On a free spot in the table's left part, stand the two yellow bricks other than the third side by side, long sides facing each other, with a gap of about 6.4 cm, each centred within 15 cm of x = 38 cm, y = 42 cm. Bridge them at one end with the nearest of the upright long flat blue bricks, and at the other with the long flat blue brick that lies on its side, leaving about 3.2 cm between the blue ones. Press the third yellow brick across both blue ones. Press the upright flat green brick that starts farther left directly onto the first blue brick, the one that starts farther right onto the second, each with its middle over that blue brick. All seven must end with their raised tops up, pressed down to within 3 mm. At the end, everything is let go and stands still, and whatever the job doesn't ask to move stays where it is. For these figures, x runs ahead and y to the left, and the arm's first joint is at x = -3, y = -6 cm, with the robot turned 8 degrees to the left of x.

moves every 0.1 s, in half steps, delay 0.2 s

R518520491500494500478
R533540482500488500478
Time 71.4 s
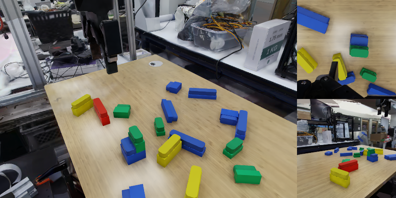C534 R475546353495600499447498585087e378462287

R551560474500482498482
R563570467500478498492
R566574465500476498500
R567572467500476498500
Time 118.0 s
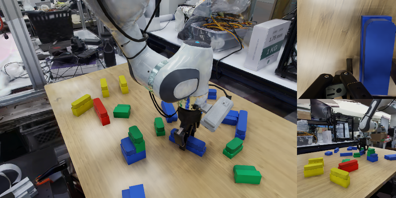C534 R529627370500600500437500423047e457482324

R500500498500500500468
R500500498500500500468
R500500498500500500468
hold
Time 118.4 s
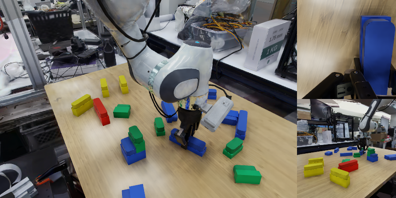C534 R529627369500600500437500423032e457482324

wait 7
R500470500
R498442500
R496414502
R490392502
R473388513498496504490
R459392522500492506490
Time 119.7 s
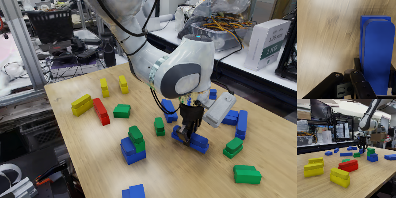C534 R532622370502600500437501423032e455480323

R440414541500488506490
R426436553500484508490
R417460562500480508490
R413476566500480508490
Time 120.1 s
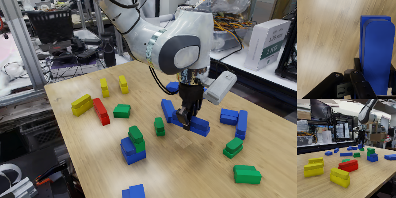C534 R530608374503600500439502420032e448474322

R413484568498478506490
R415486568498478506490
R419486568498478506490
R421484566498478504490
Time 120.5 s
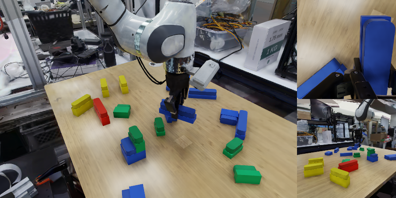C534 R521606386502600501447502415032e444472324

R423484564496478504490
R425484562496476504490
R427484561494476502490
R429484563494476502490
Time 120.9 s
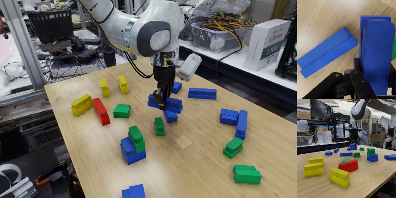C534 R511605398501600502456503410032e442472327

R431486565494478502490
R433486567494478502490
R435486569494480502490
R437488573496480504490
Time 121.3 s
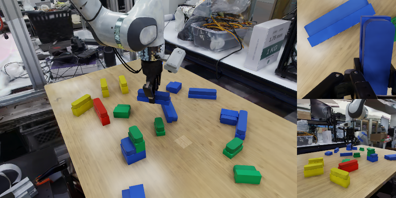C534 R501605408501600502467502406032e440472330

R439492575496480504490
R439496577494480504490
R439498577494478504490
R440498579494478504490
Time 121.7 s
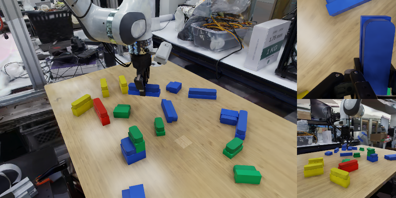C534 R492603419501600502477503403032e439473333

R440498579494480502490
R440498579494480502490
R440498579494480502490
R440496579494480504490
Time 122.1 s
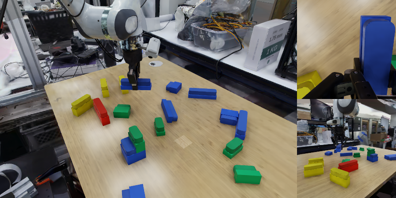C534 R483603430501600502488502401032e439475338

R440496579494480504490
R442496579494480502490
R442498579494478502490
R440498581494478502490
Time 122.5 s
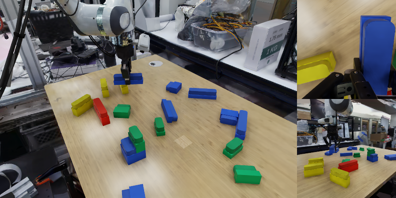C534 R474602442501600502498502400032e438478343

R440500581494478504490
R440498581494478504490
R440500581494478502490
R440500581496476502490
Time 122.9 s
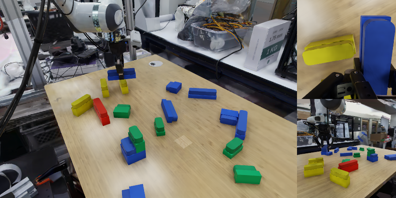C534 R466602453501600502508502400032e438482349

R457500558496482502490
R460504552494482504490
R466508546494484504490
R466508546494484502490
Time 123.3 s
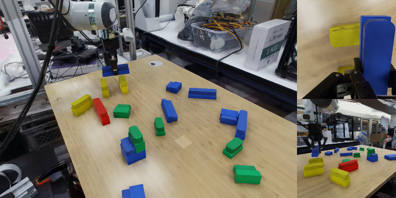C534 R458602464501600503517502401032e437487355

R470508537494486502490
R473514527494488502490
R479518521494490502490
R485518515494490502490
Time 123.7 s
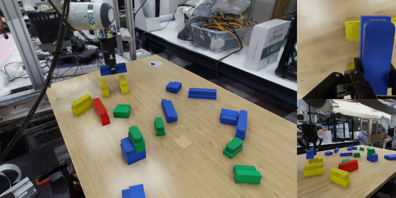C534 R454603469501600502521502402032e437491359

R487518513494490502490
R486516511494492502490
R486514511494492502490
R484514511494492502490
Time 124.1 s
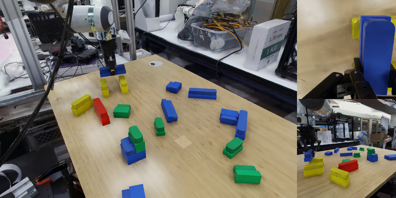C534 R453607472501600502523502403032e437494361

R486512511494492500490
R488508507494492500490
R490504504494492500490
R492500502496494500490
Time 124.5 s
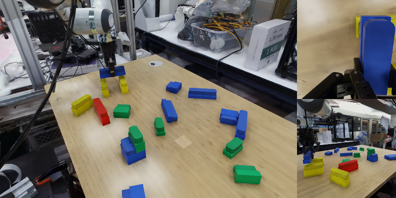C534 R452609473500600502524502403032e438496362

R494498500496494500490
R494496500496494500490
R494496500496494500490
R494496500494496500490
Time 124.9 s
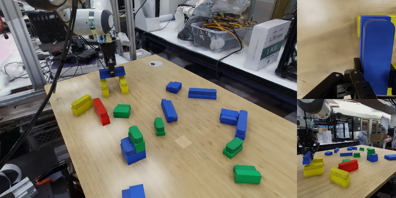C534 R451610473500600502525502403032e437497363

R494498500
R496500500
hold
hold
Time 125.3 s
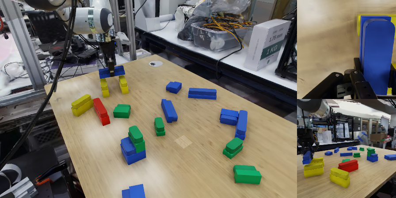C534 R451609473501600500527500404032e437497363

hold
hold
R496498500
R498504500
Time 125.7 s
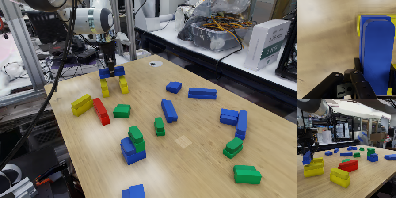C534 R451609473501600499527499404032e437497364

R498510498
R500516498
R500520498
R502518498
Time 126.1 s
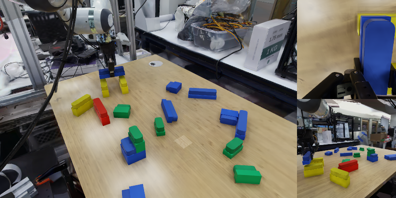C534 R451610473500600499527499404032e437498364

R502512502
R502506504
R500502506
R500500506
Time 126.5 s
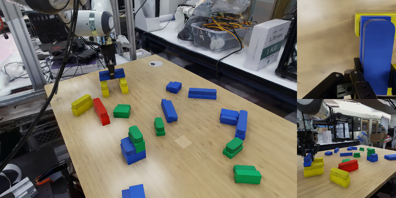C534 R451612472499600498527498404032e437498364

R500500506
R500502506
R500502506
R502502504
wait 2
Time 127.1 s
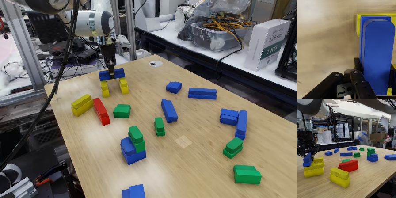C534 R451612473499600499527499404032e437499364

hold
hold
hold
hold
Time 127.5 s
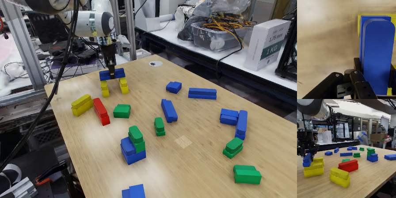C534 R451612473500600500527500404032e437499364

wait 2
R500506498
R500510498
R500520498
R500526500
R500524500
R500524500
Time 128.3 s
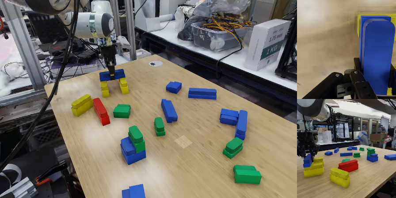C534 R451614473500600500527500404032e437499365

R500522500
R500520502
R500518502
R500512502
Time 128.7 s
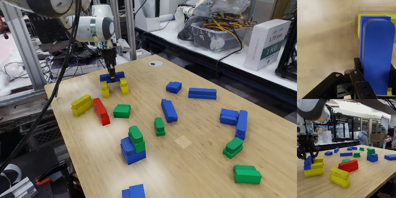C534 R451617473500600500528500404032e437501365

R502506502
R502506502
R502506502
R502506502
R502506502
R502506502
R502506502
R502506502
R502506502
R502504502500502500521
R502502502500502500521
